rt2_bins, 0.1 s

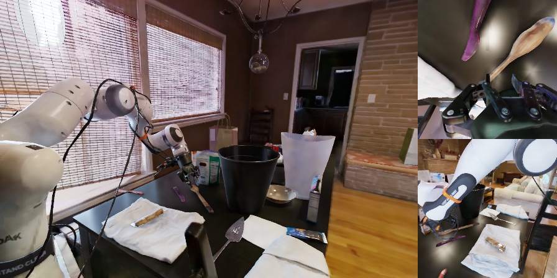R 675 155 61, 1 -54 -84, 100 5 -2, 49. Camera 12 -601 533, 70 68 -22, 70 -71 1

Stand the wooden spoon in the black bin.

0 128 128 128 128 128 128 112
